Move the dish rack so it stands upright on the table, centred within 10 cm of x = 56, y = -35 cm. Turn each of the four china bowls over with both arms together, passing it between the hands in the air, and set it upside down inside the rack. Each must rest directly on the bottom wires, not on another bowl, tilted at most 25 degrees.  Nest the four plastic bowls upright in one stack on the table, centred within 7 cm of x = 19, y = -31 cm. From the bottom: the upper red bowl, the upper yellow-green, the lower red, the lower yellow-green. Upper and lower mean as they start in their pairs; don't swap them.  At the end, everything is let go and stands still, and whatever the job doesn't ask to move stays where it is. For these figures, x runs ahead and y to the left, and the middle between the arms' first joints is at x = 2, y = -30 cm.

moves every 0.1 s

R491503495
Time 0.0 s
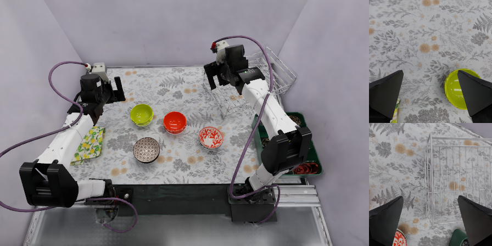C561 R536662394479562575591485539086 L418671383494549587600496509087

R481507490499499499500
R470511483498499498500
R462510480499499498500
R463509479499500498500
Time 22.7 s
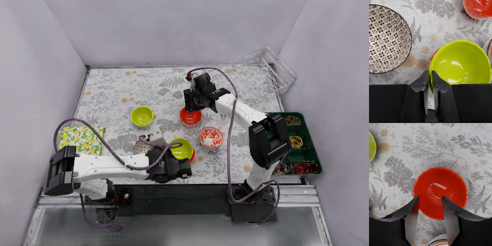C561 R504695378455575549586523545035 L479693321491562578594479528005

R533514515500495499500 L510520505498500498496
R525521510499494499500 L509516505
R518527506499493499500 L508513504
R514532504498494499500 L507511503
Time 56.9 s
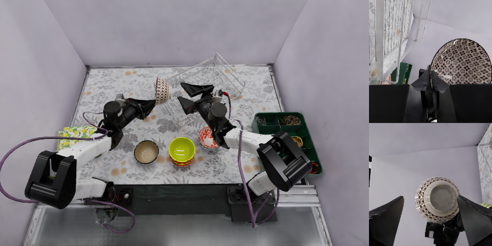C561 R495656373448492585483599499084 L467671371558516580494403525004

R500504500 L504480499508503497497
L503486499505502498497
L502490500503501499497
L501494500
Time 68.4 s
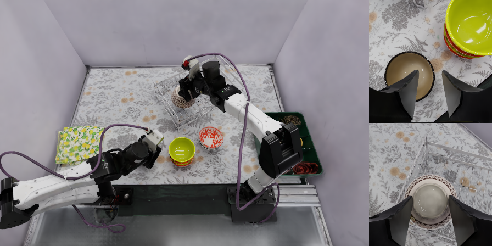C561 R496667384431543558564501577057 L468692322546561565577509437038

R496528501499499496490 L494510500500500507500
R496523502499499496490 L494509500500499506500
R495520502499499496490 L494508499500499505500
R495518502499499496490 L494508499500498504500
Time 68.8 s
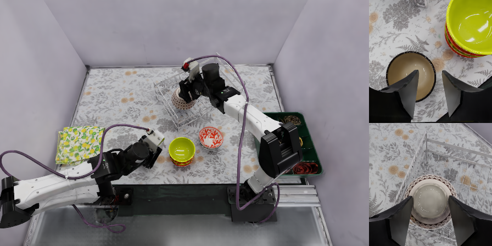C561 R496670384431543558564501576057 L468692322545561565577511437038

R495517501499499496490 L495508499499499504500
R495517501499499496490 L495508499499498504500
R495517501499498496490 L495508499498499503500
R496515501499499497490 L496506499
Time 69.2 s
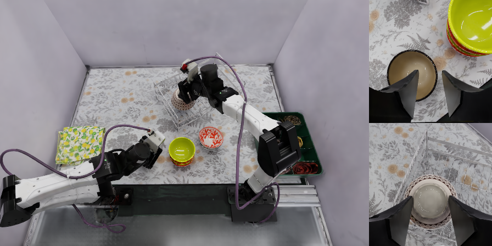C561 R495672384431545557564500577057 L467693322543563565577513437038

R499510501 L497504499
R500503500 L498503499
L499503499
L499502499
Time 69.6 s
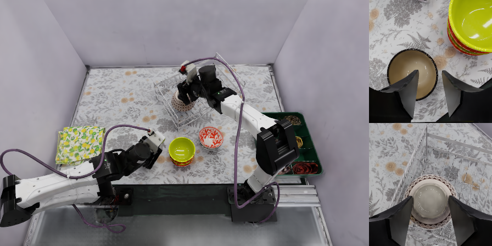C561 R495674384432546557564499577057 L467694322542563565577513437038

L500502499
hold
hold
hold
hold
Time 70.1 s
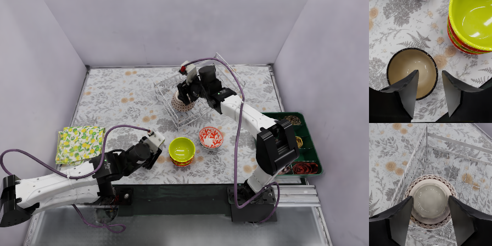C561 R495674384432546557564499577057 L467694322542563565576513437038

hold
R501498500
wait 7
R500509500499500499490 L500505499
R500520500497500499490 L500510498
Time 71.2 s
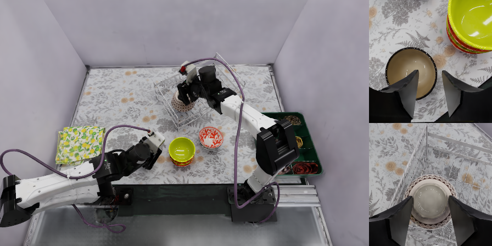C561 R495675384432546557564499577057 L466695321542564564576513437038

R499533500496500498490 L500517497
R499539501496501498490 L502517498
R498540502496501498490 L504514499
R497537503496501498490 L506513500503500498500
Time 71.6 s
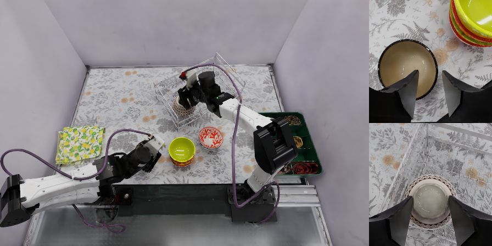C561 R496683383433549555564501577057 L465702320541566563576513437038

R497530504497501499490 L506511501503500497500
R496523504 L505511502503499498500
R496519504 L505509503503499498500
R497516503 L506503504503499498500
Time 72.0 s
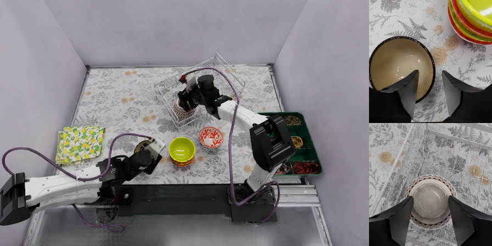C561 R495688383433549555564501577057 L465707319542566563576513437038

R497517503 L505502503503499498500
R498520502 L504501503503499498500
R498522501 L503503503503499499500
R498524501497501498490 L503504503
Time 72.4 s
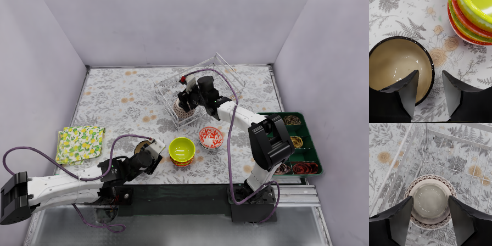C561 R495689384433549556564500577057 L465709320542565564577512437038

R498522501497501498490 L503503503
R498518501 L503501502
R498515501 L503499502
R498514501 L503498502
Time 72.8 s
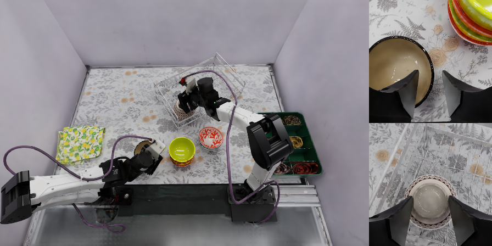C561 R495691384433549556564500577057 L466710320542565564577512437038

R498513501 L502498502
R498513500 L502498502
R498514500 L502498502
R498512500 L501498502
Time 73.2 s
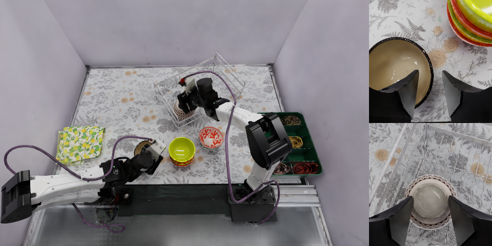C561 R495693384433550555564500577057 L466710320542564564577513437038

R499508500 L501499502
R500502500
hold
hold
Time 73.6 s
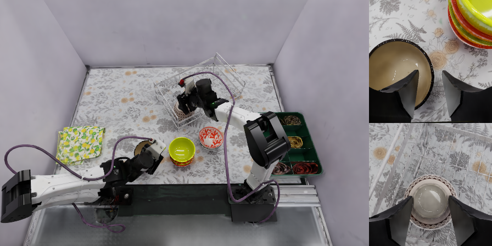C561 R495694384434551555564501577057 L466709321542563565577513438038

hold
hold
R500500500500500500516 L500500499500501500462
R500500500500500500516 L500500499500500500462
